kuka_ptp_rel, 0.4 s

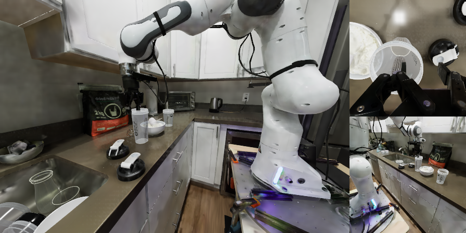R joints 2 16 7 -100 -2 115 12, 624 98 181, -3 0 -100, 0 100 0, 58. Camera 236 522 284, 36 -90 -23, -93 -37 1

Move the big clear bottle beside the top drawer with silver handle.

PTP_REL {A1 0.02, A2 -0.14, A3 0.02, A4 -0.22, A5 -0.14, A6 0.19, A7 -0.05}
GRIP(18.1)
